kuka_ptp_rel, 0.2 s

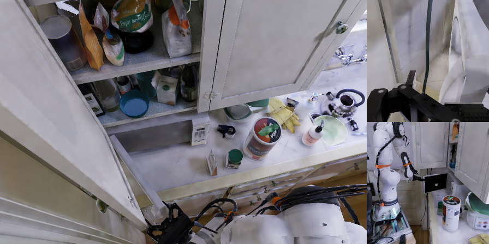R joints 23 3 25 -157 -133 122 -16, 431 280 209, 94 12 -33, 12 -99 -2, 84. Camera 223 304 1314, 35 -29 -89, -64 -77 0

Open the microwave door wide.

PTP_REL {A1 0.36, A2 0.53, A3 0.26, A4 0.74, A5 0.61, A6 -0.16, A7 -0.53}
GRIP(84.1)
